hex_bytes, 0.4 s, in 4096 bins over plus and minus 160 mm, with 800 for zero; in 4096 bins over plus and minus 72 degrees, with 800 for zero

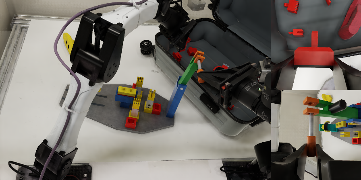R 229 418 416, -49 22 85, 34 94 -5, 16. L 223 521 689, 73 62 29, 42 -6 -91, 58. Camera 710, 10 76 64, 99 -13 0

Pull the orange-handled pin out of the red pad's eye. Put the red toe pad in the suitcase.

805804803800805800FFF7A7978C5C8DD80D79ECB5
